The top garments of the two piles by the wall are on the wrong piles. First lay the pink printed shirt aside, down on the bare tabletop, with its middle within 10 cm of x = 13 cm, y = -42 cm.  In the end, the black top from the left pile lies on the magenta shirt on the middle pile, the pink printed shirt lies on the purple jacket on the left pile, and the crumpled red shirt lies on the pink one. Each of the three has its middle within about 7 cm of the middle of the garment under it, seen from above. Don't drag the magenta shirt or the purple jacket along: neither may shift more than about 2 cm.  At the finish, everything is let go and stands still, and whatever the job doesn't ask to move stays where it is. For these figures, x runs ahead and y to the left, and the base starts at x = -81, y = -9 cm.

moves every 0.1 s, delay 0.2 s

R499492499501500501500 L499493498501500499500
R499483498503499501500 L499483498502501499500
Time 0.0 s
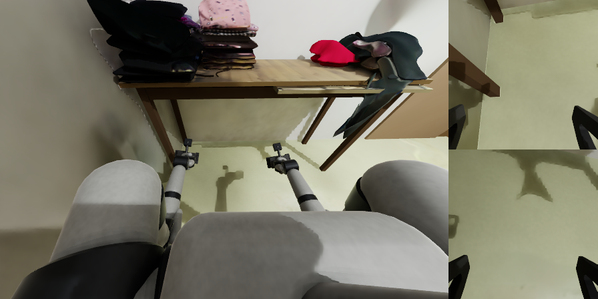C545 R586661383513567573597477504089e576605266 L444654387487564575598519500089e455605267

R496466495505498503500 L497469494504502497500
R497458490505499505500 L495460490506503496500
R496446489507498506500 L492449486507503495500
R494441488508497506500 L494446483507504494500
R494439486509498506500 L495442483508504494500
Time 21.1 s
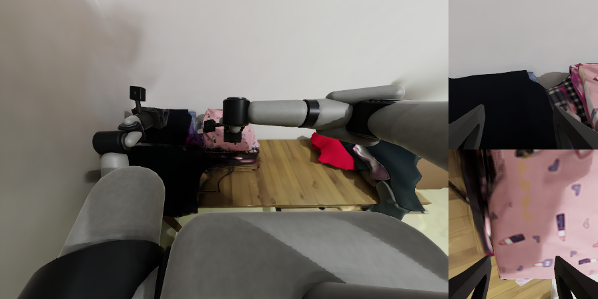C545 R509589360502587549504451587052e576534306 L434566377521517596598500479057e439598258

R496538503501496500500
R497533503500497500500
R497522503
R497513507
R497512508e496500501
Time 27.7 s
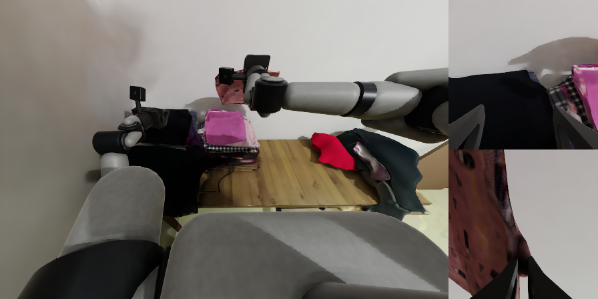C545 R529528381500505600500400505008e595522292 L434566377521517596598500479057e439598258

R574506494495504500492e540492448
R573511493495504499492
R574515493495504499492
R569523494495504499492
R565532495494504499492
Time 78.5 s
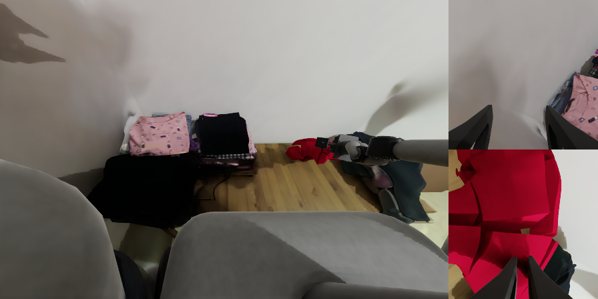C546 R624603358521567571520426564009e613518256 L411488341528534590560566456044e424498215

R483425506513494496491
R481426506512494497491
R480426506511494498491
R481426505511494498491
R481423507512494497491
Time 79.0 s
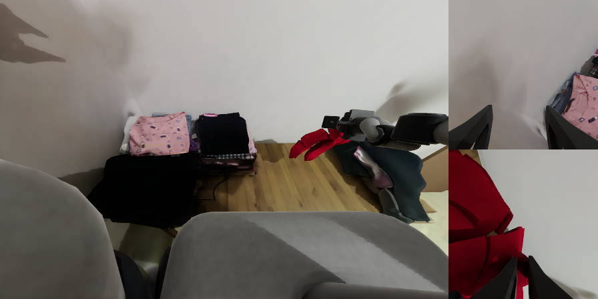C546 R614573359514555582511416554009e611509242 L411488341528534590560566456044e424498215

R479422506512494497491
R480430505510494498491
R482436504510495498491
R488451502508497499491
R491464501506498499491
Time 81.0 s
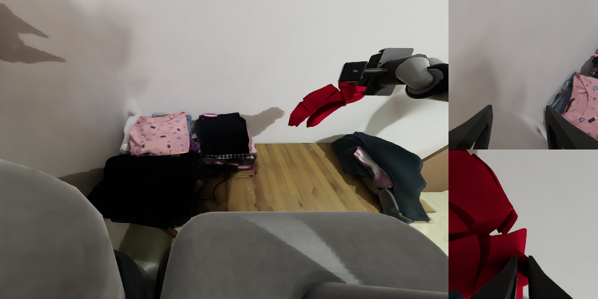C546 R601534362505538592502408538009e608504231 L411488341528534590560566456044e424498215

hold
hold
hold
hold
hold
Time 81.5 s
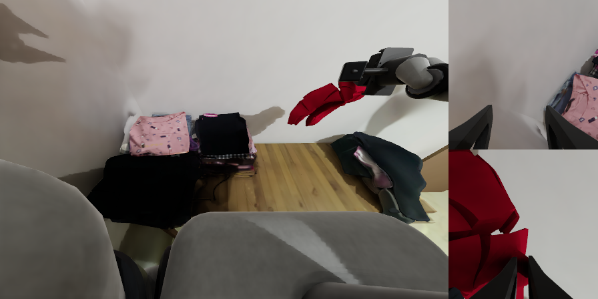C546 R601534362505538592502408538009e608504231 L411488341528534590560566456044e424498215

hold
hold
hold
hold
hold
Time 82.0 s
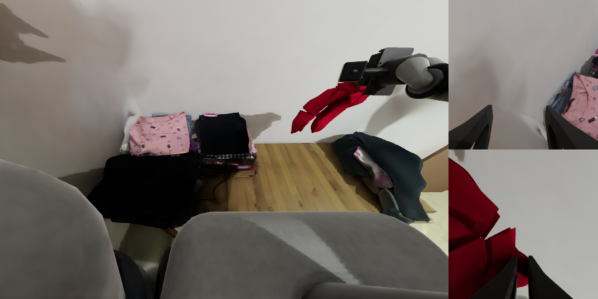C546 R601534362505538592502408538009e608504231 L411488341528534590560566456044e424498215

hold
hold
hold
hold
hold
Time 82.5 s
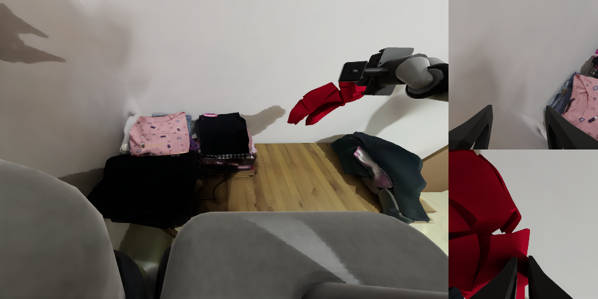C546 R601534362505538592502408538009e608504231 L411488341528534590560566456044e424498215

hold
hold
hold
hold
hold
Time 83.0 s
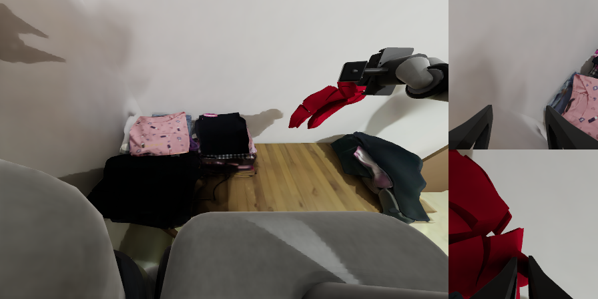C546 R601534362505538592502408538009e608504231 L411488341528534590560566456044e424498215

hold
hold
hold
hold
hold
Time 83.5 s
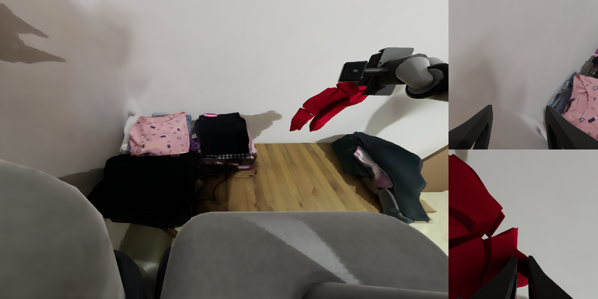C546 R601534362505538592502408538009e608504231 L411488341528534590560566456044e424498215

hold
hold
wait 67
R492499502
R484498503501499500492
R463496506502496501492
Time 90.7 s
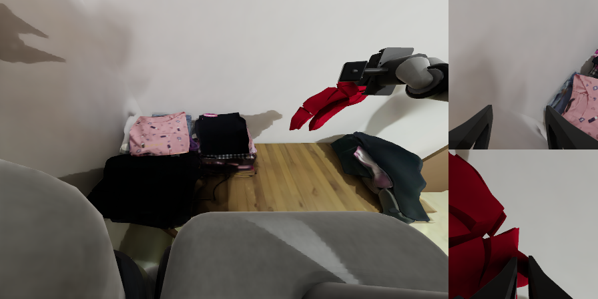C546 R601534362506538592502408538009e608504232 L411488341528534590560566456044e424498215

R448495509503494501492
R435495511503492501492
R431494512504492500492
R429493512504492500492
R427495512504492501492
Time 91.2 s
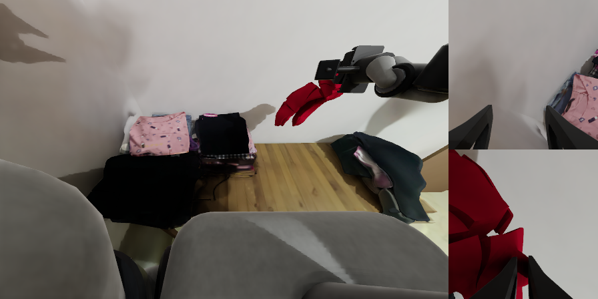C546 R578532366499533594499406533009e608504241 L411488341528534590560566456044e424498215

R427495512504492501492
R427496511503492501492
R427497510503492501492
R427499510503492501492
R428501509502492501492
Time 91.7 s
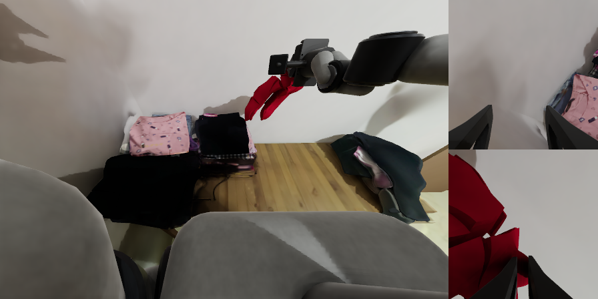C546 R544528371487525596496403525009e604504263 L411488341528534590560566456044e424498215

R430501509502493501492
R429501507503493501492
R427502506503493501492
R427502504503494501492
R427500502503494501492
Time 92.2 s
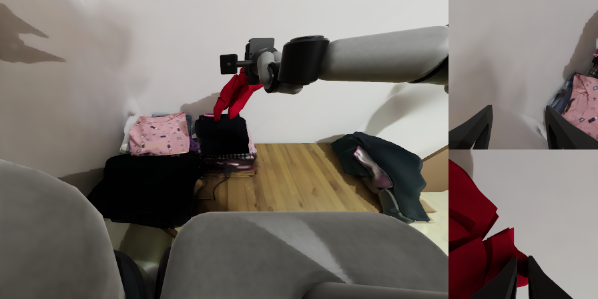C546 R510528375476521595495402520009e590508286 L411488341528534590560566456044e424498215

R427502500503494501492e452519537
R428503500503494502492e450521532
R427507500501494502492
R428506499501494501491
R428504498502494501492
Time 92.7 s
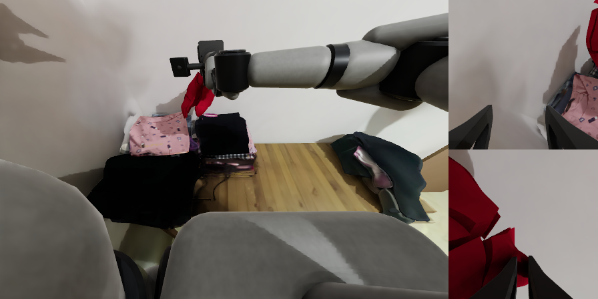C546 R476528376468514594495401514009e566515302 L411488341528534590560566456044e424498215

R427505497502494501492
R425506496502494501492
R425506495502493501491e439517498
R426506494502492501491e442518493
R428507495502492502491
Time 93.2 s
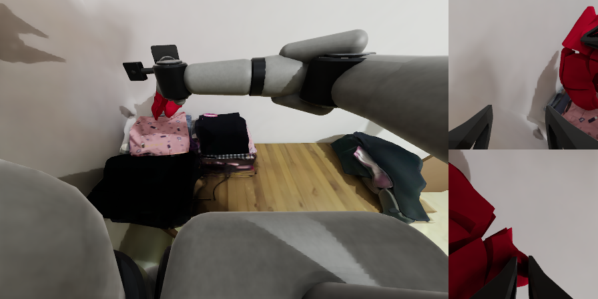C546 R442528377460508592496400506009e538521304 L411488341528534590560566456044e424498215

R441518494500494501491
R450527491498497500491
R474540487495498499491
R492551482491498497491
R506562477482498493491
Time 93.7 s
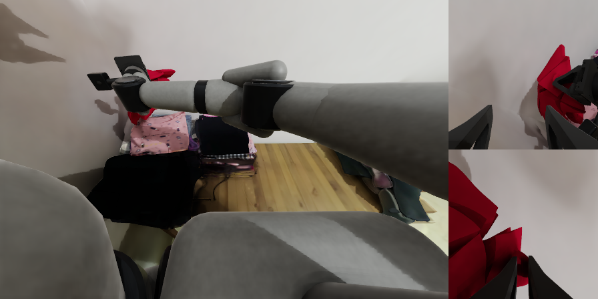C546 R419535376455504589497400503009e517527300 L411488341528534590560566456044e424498215

R516566479475500489491
R521569481472501486491
R521574481471501484491
R518575478470500484491
R514547481478500488491
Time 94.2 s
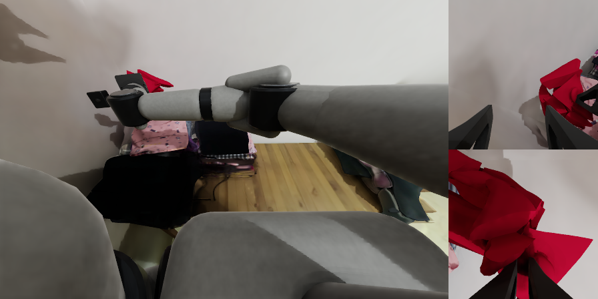C546 R423557365457537582483407533009e521528301 L412488341528534590560566456044e424498215

R508521487484500493491
R506522488486500493491e501499500
R505522493489500494491
R502519494490500495491
R501514496493500497491
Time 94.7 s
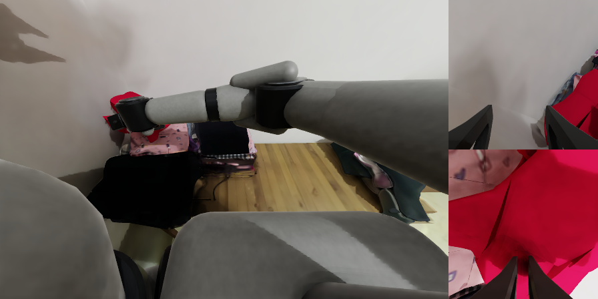C546 R428573358465565568469424557009e523527302 L411488341528534590560566456044e424498215

R499508496497499499491
R497505496
R498504496
R498504496
R498504496
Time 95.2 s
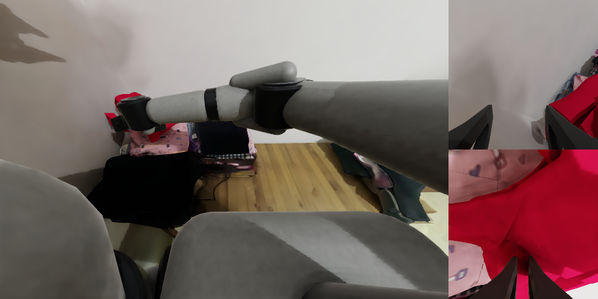C546 R429576358467568565468427560009e523527302 L411488341528534590560566456044e424498215

R498503497
R498502497
R500502498
R500501499
hold
hold
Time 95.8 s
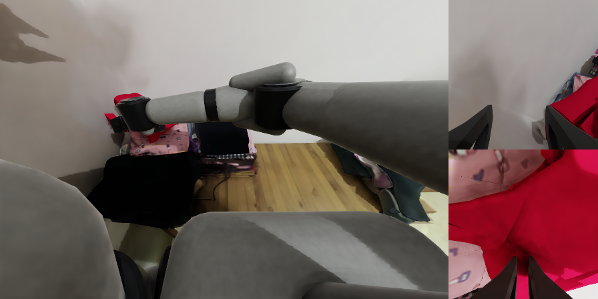C546 R428576358466569564468428561009e523528302 L411488341528534590560566456044e424498215

hold
R506501500
R513501501
R518502502
R521501506
R515500506
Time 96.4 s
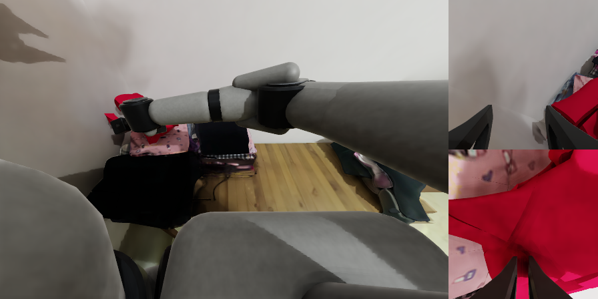C546 R431577356465570563467428561009e525528303 L411488341528534590560566456044e424498215

R508498506
R504498504
R503498503
R503498503
R503498503
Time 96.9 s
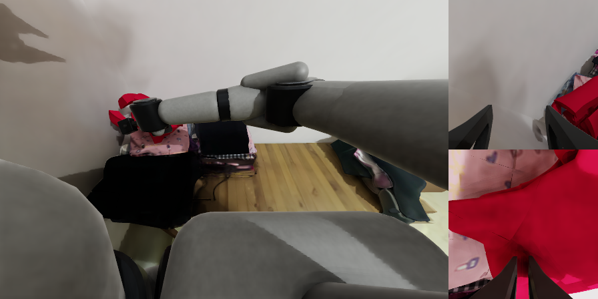C546 R434578357466570563467428562009e528528304 L411488341528534590560566456044e424498215

R502498502
R501498502
hold
hold
R501499501500500500517
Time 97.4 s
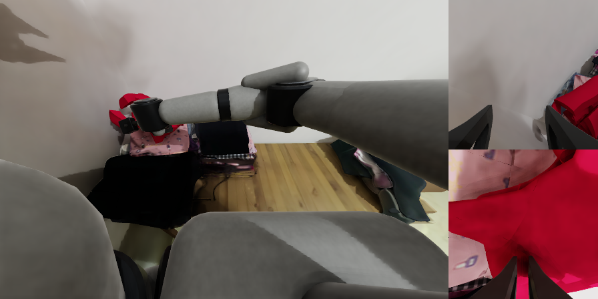C546 R434578358466570563467428561009e529528304 L411488341528534590560566456044e424498215

R500499500500500500517
R500499500500500500515
hold
hold
hold
hold
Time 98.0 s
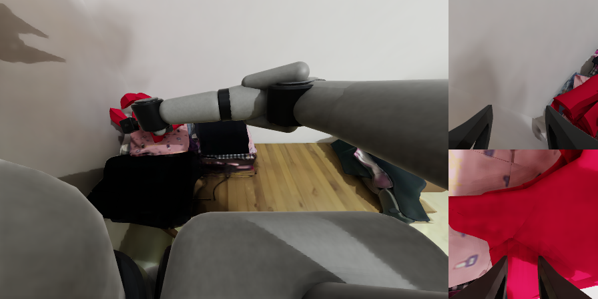C546 R435578358466570564467428561025e529528304 L411488341528534590560566456044e424498215

hold
hold
R501492497
R503485494
R506472488
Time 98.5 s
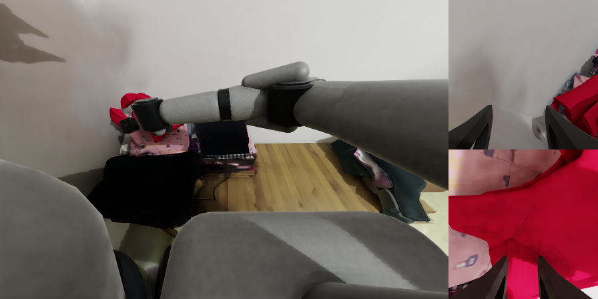C546 R435577357466569564467428561025e530526304 L411488341528534590560566456044e424498215

R510462486
R518459488500501500512
R526462492500501499512
R541469501498508499510
R551473506496514499500
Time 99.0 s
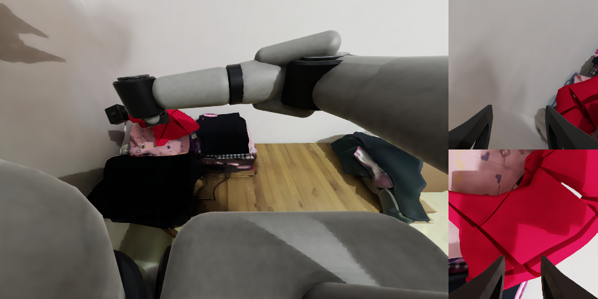C546 R440561350466569563466428561035e536517303 L411488341528534590560566456044e424498215

R559479510495516498500
R563482512496516498500
R567484513497515499500
R567487512496513499500
R568493510496512499500
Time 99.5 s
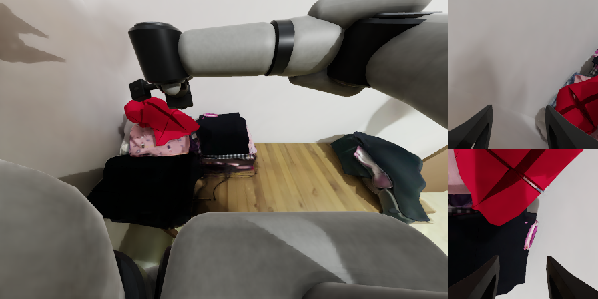C546 R468550354483574565481433572039e552508301 L411488341528534590560566456044e424498215

R569496508497512500500
R568504504496509500500e547490480
R568509503495508500500e548491475
R569510504497507500500
R567512501498505500500
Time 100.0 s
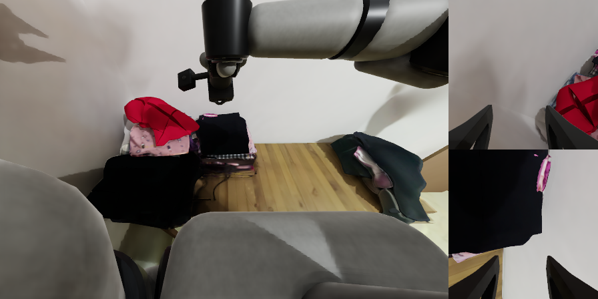C546 R501550357495579561493438579039e574504293 L411488341528534590560566456044e424498215

R568516500497505500500
R570517501497505500500
R569514501497505501500
R568515499497505500500
R569516499497506500500
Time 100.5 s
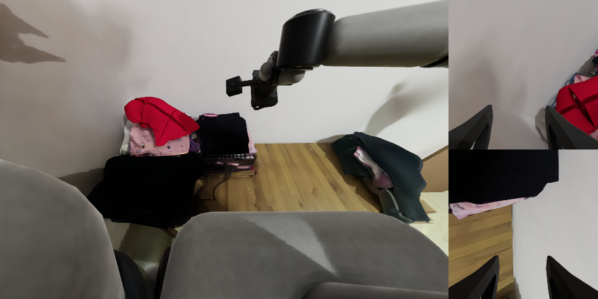C546 R533556358499581559499441581039e594503277 L411488341528534590560566456044e424498215

R568517498496505500500
R568516498496505500500
R569516499497506500500
R564515499497506500500
R558515498496505500500
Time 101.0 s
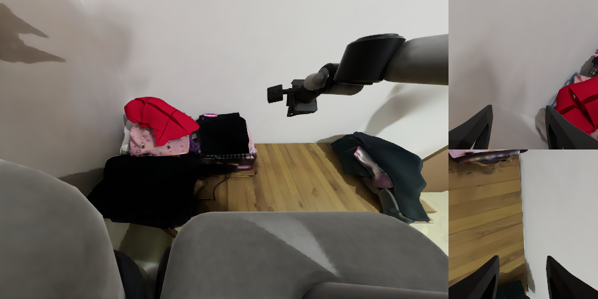C546 R565562358503583556505444583039e605504259 L411488341528534590560566456044e424498215

R542511498497503500500
R530509498
R514507498
R505506498
R503504499
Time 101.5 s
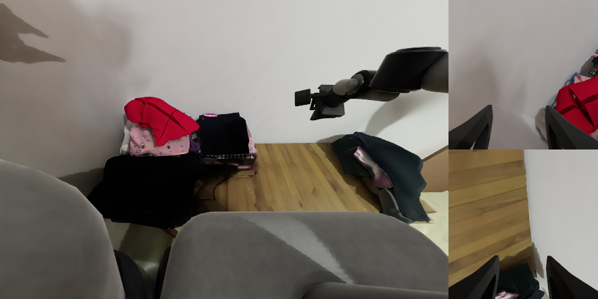C546 R583566358505584554509446583039e608505251 L411488341528534590560566456044e424498215

R502504499
R502504499
R502504499
R502503499
R501502499
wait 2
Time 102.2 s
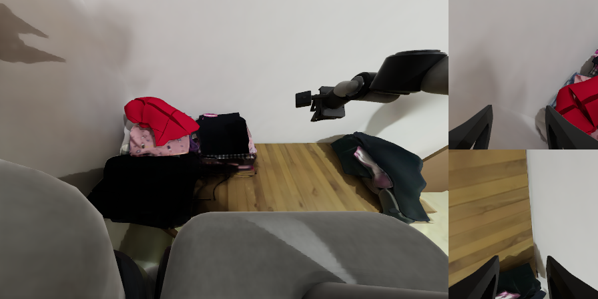C546 R583567358505585553509447584039e608505251 L411488341528534590560566456044e424498215

hold
hold
hold
hold
hold
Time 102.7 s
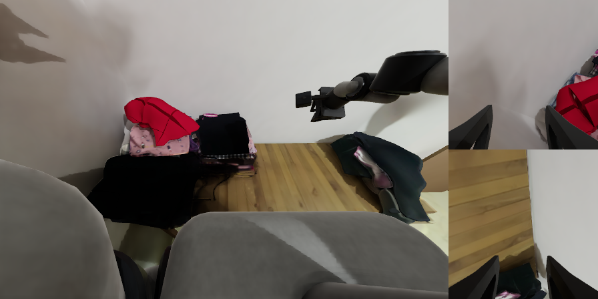C546 R583567358506585553509447584039e609505251 L411488341528534590560566456044e424498215

hold
hold
hold
hold
hold
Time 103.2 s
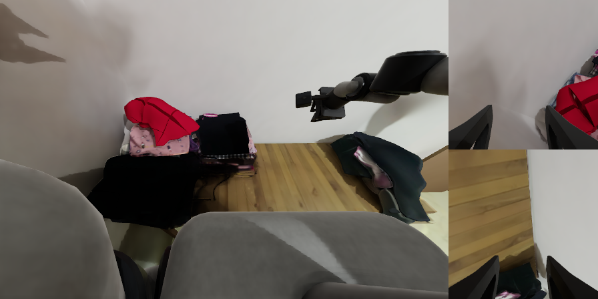C546 R583567358506585553509447584039e609505251 L411488341528534590560566456044e424498215

hold
hold
